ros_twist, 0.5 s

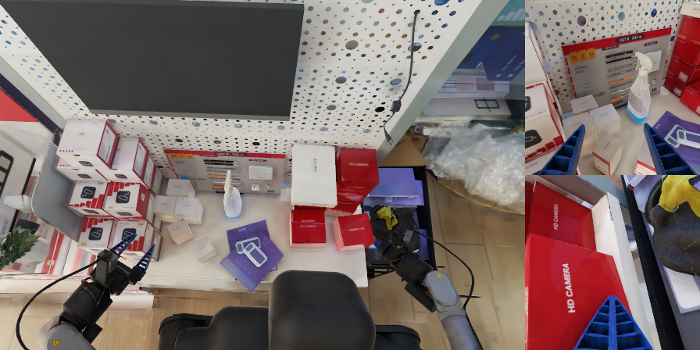R 352 -331 40, 67 48 -57, -14 -67 -73, 0. L 244 400 320, 87 -41 -26, -43 -90 1, 59. Camera 78 55 1200, 41 2 -91, 5 -100 0

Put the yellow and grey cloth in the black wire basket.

right_twist: {linear: {x: -0.026, y: 0.003, z: 0.032}, angular: {x: 0.00, y: 0.00, z: 0.00}}
right_gripper: {position: 0.000}
left_twist: {linear: {x: 0.000, y: 0.000, z: 0.000}, angular: {x: 0.00, y: 0.00, z: 0.00}}
left_gripper: {position: 0.060}
